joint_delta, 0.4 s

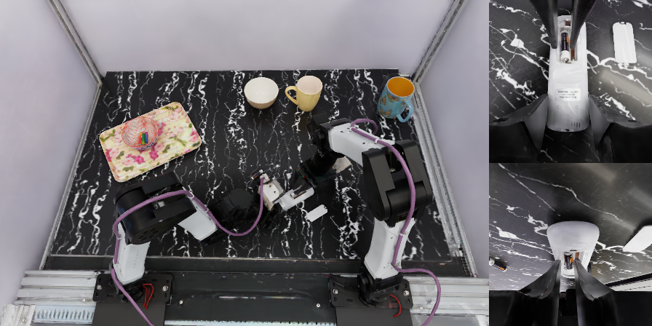R joints 18 109 70 -53 -12 76, 283 -142 33, -9 19 -98, -85 -52 -2, 15. L joints -59 115 36 58 0 0, 239 -79 19, 49 -80 -35, -85 -53 0, 46. Camera -160 -26 952, 50 5 -87, 3 -100 -4

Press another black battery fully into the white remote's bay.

R500499492510504502499 L500500500500500500483
